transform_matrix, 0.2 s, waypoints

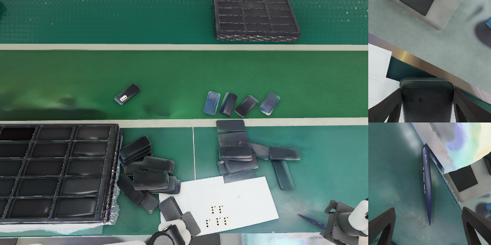R 165 -335 55, 0 0 -100, -86 52 0, 70. L 164 128 25, 1 0 -100, -49 87 0, 53. Camera 187 128 754, 45 -3 -89, -4 -100 2
right matrix: -0.517 -0.856 0.003 0.165 -0.856 0.517 0.002 -0.335 -0.004 -0.002 -1.000 0.055; gripper: 0.070
left matrix: -0.871 -0.491 0.008 0.164 -0.491 0.871 0.004 0.128 -0.009 -0.001 -1.000 0.025; gripper: 0.053

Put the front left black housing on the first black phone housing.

right matrix: -0.517 -0.856 0.003 0.165 -0.856 0.517 0.002 -0.335 -0.003 -0.001 -1.000 0.055
left matrix: -0.880 -0.475 0.015 0.166 -0.475 0.880 -0.001 0.124 -0.013 -0.008 -1.000 0.021; gripper: 0.042
